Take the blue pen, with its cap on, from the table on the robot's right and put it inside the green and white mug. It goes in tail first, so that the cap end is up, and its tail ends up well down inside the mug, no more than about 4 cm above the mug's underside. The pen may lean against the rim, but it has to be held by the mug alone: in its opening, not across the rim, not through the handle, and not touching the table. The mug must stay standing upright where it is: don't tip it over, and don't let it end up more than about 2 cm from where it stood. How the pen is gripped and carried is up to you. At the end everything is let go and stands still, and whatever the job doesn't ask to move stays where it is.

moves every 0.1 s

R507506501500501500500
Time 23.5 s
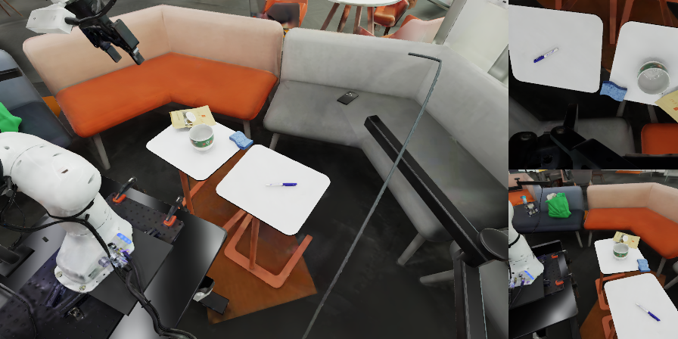C550 R423585411530594514416520550087e365543290

R515513502500502501500
R530526504500504502500
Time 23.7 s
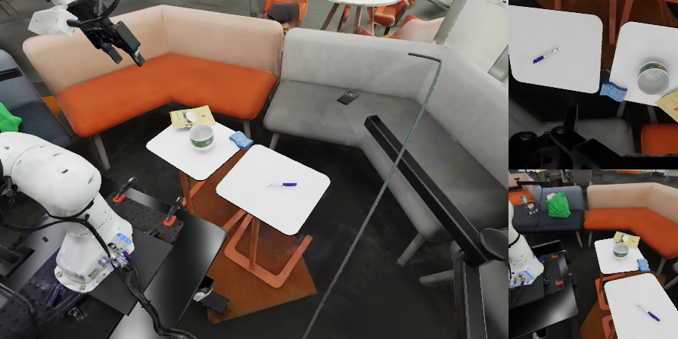C550 R424587412530594514416519551087e365543290

R545536506500507503500
R560548507499510504500
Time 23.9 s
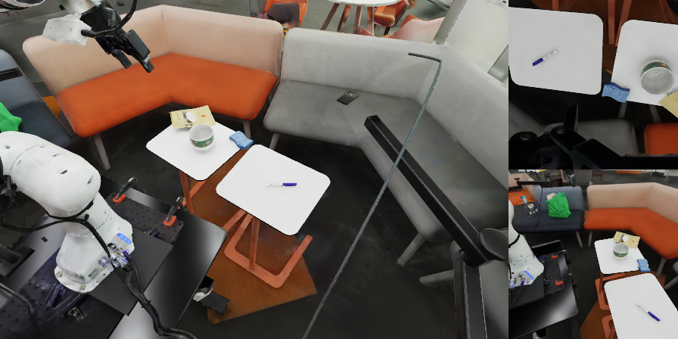C550 R430592412528595514417517554087e365541292

R569557508498512505500
R573562509497514506500
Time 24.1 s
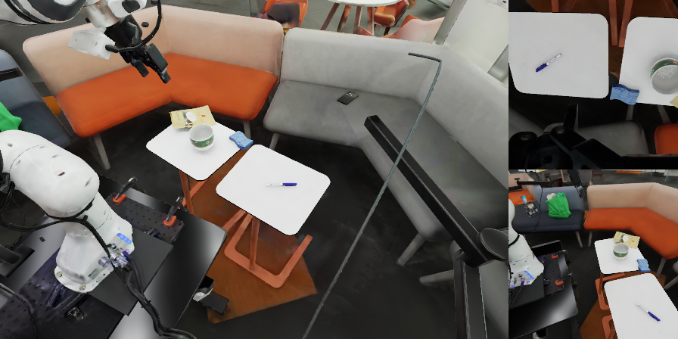C550 R439600413527596513420514559087e366537298

R574564510497516507500
R574565511496518508500
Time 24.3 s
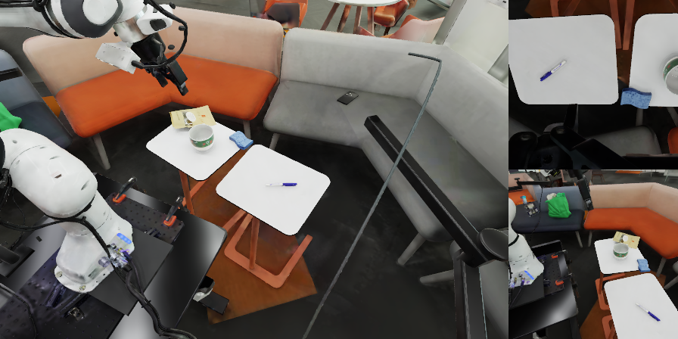C550 R449610414524597510424511564087e370531306

R574565512496519508500
R574565512496520509500
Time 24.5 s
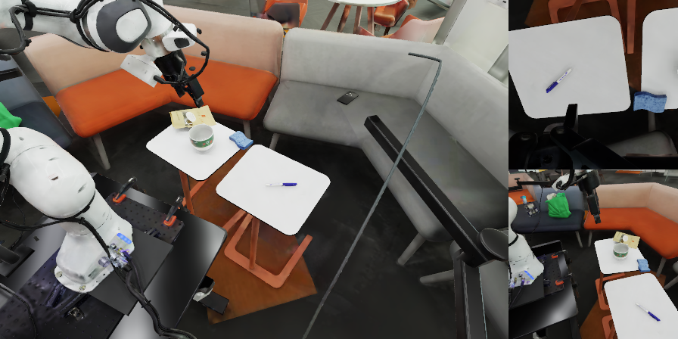C550 R458620415520598508430509571087e376526316

R574564514496520509500
R575564515497521509500
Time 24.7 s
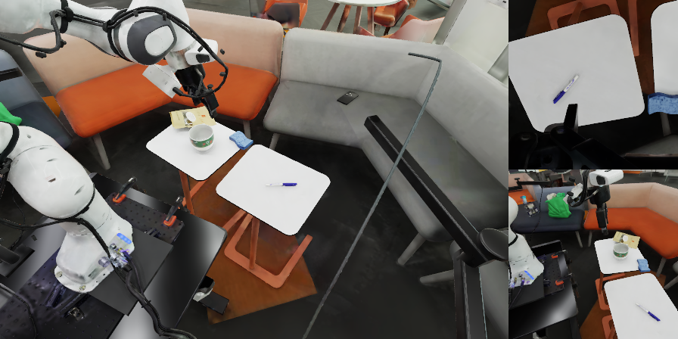C550 R467629415516599505437506577087e384522327

R575565516497522510500
R574567517497522510500
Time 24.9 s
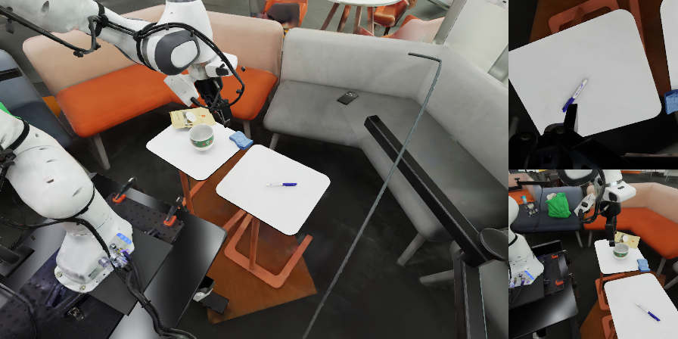C550 R477638416512599503445505583087e394521337

R573568517497522511500
R573570518498522510500
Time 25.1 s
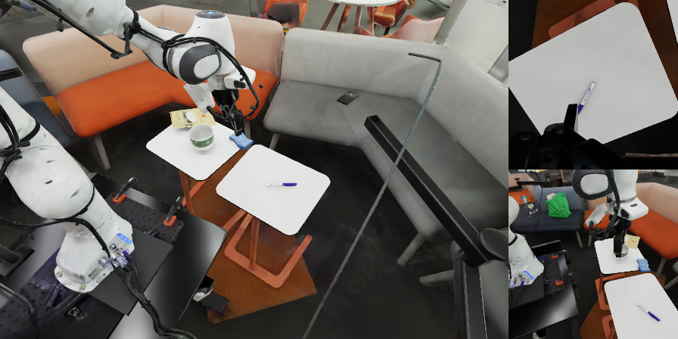C550 R486647417507600500454503589087e405523348

R573571518498522510500
R573573518498521509500
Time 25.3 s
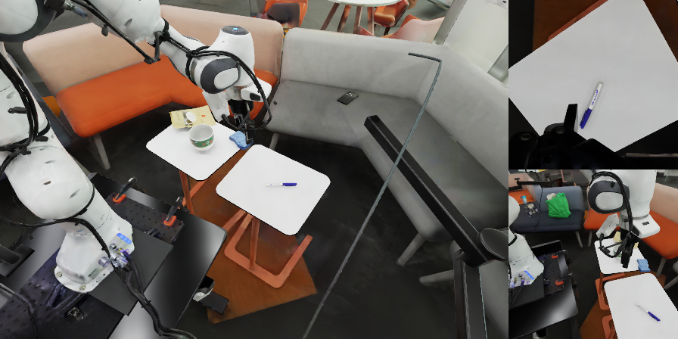C550 R495657419502600499463501593087e416527357

R573573518498520509500
R573574518498519509500
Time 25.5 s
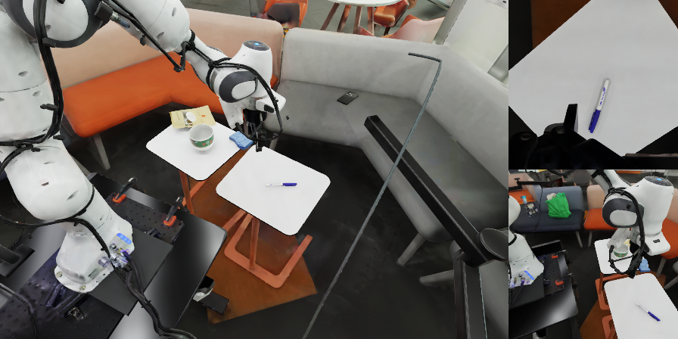C550 R504667420498600499472501596087e426533365

R573575517499518509500
R571576516499517509500
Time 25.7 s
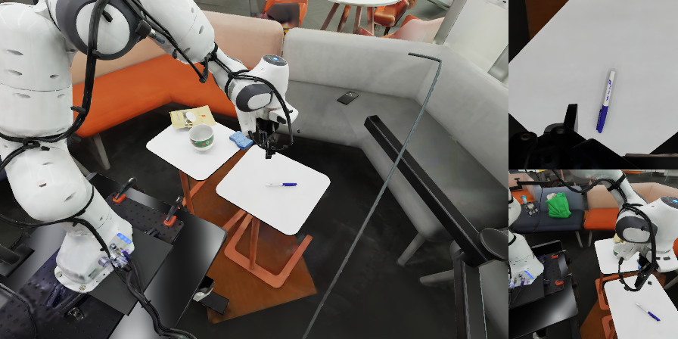C550 R513678421494600499480500598087e435542372

R570576516499516508500
R564570517499513507500
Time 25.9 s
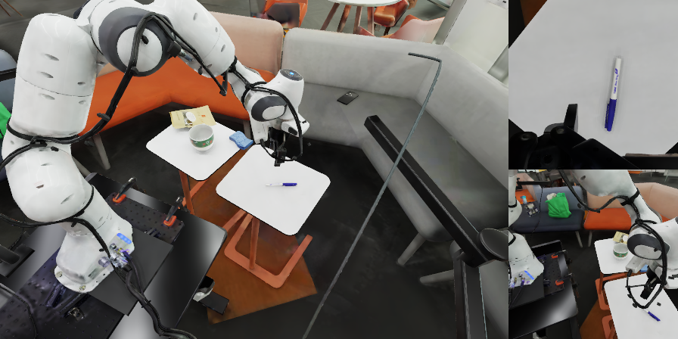C550 R522688422491600498487500599087e444552376

R557564517499511506500
R547552517500507505500
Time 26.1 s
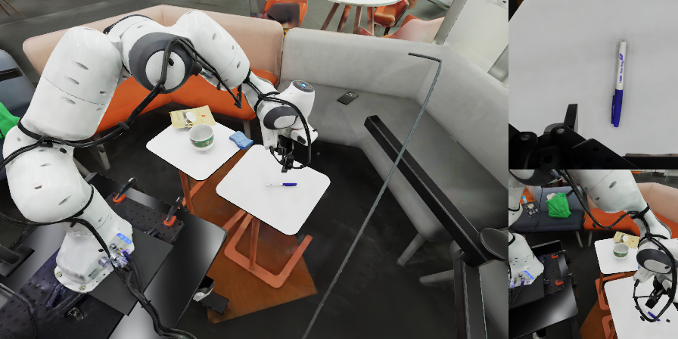C550 R530698422489599498492501600087e451563379

R539542516501505504500
R530529515501503503500
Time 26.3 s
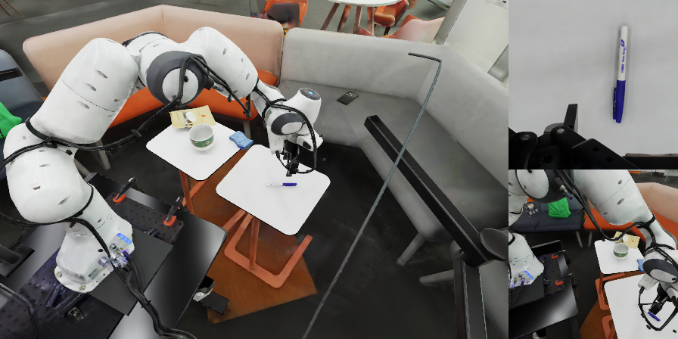C550 R535704424488599498493502600087e455571381

R523519513501503502500
R515510511501502502500
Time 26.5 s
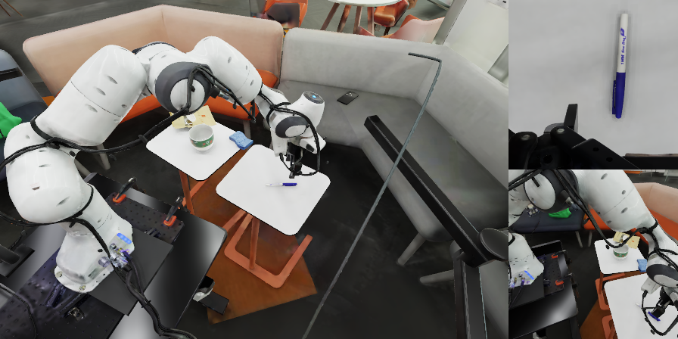C550 R537707425488599497493502600087e457576381

R509504509501502502500
R505500507501502502500
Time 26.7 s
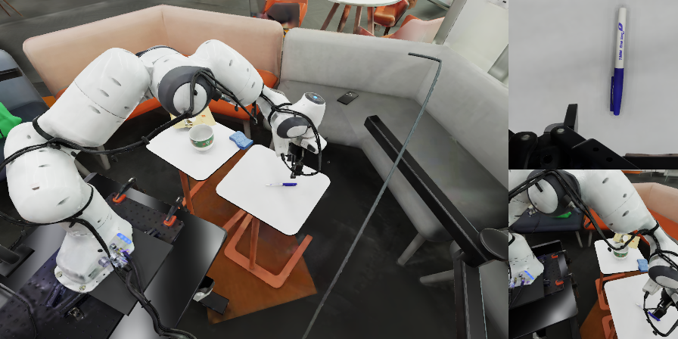C550 R539708425488599498493502600087e457577381

R504499505501502502500
R502499504501502502500
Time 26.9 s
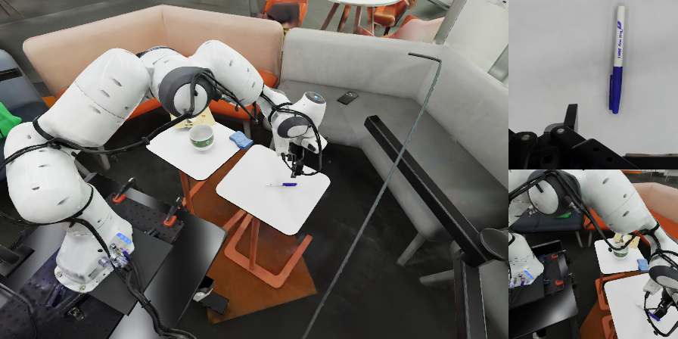C550 R539708426488599498493502600087e457578381

R502499503501502502500
R502500503501502502500
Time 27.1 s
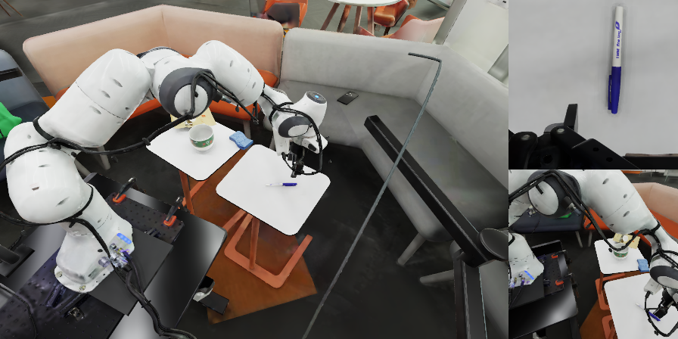C550 R539708426487599498494501600087e458578381

R501500502
hold
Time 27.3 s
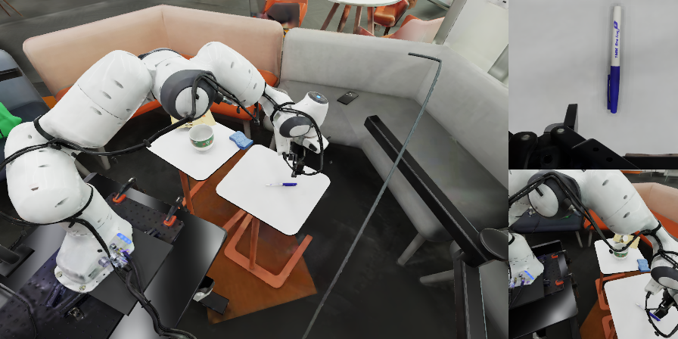C550 R539708426486599499495501600087e458579381

hold
hold
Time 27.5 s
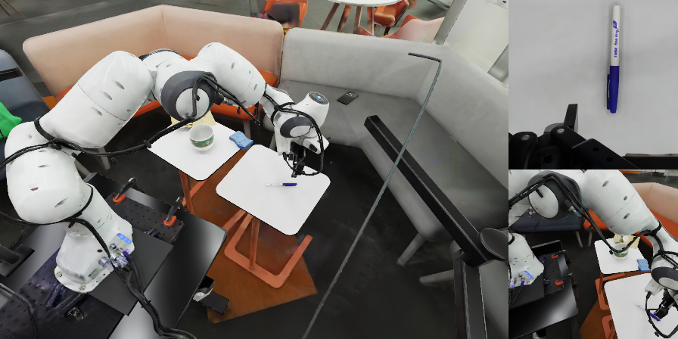C550 R539708426486599499495500600087e458579381

hold
hold
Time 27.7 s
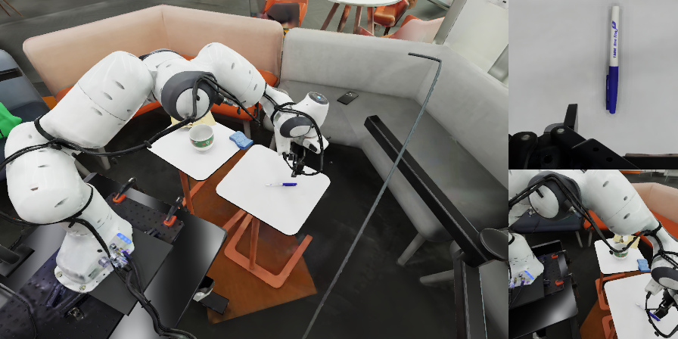C550 R539708427486599499495500600087e458579381

R501509499500500500460
R503518499500500500460
